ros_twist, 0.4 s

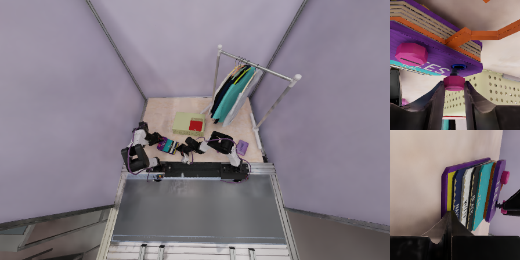R 153 170 17, -19 88 -44, 9 47 88, 0. L 226 300 72, 13 -24 -96, 90 43 2, 23. Camera -164 -15 962, 47 3 -88, 1 -100 -3

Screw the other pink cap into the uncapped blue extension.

right_twist: {linear: {x: 0.000, y: 0.000, z: 0.000}, angular: {x: 0.00, y: 0.00, z: 0.00}}
right_gripper: {position: 0.000}
left_twist: {linear: {x: -0.017, y: 0.002, z: 0.002}, angular: {x: -0.07, y: 0.11, z: -1.23}}
left_gripper: {position: 0.007}
